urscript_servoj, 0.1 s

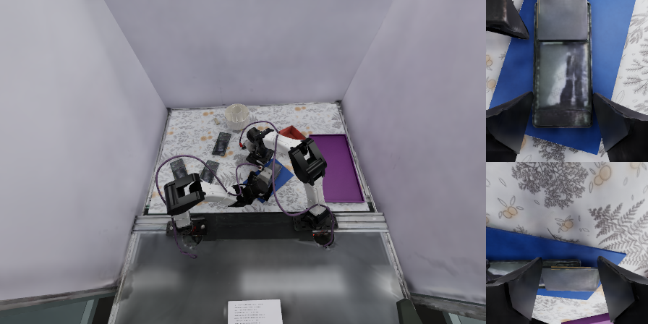R joints 35 117 85 -51 -3 -20, 313 -92 30, 8 10 -99, 82 -57 1, 69. L joints -74 104 47 14 -30 -24, 189 -73 27, 66 -47 -59, -58 -81 -1, 76. Camera -179 -20 952, 49 4 -87, -3 -100 -6
servoj([0.6027, 2.0491, 1.4834, -0.8840, -0.0477, -0.3487]) # right
rq_move(67) # right
servoj([-1.2864, 1.8074, 0.8245, 0.2399, -0.5210, -0.4184]) # left
rq_move(47) # left

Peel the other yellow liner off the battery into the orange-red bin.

servoj([0.6028, 2.0476, 1.4764, -0.8799, -0.0436, -0.3435]) # right
rq_move(66) # right
servoj([-1.2879, 1.8100, 0.8361, 0.2043, -0.5119, -0.4224]) # left
rq_move(103) # left
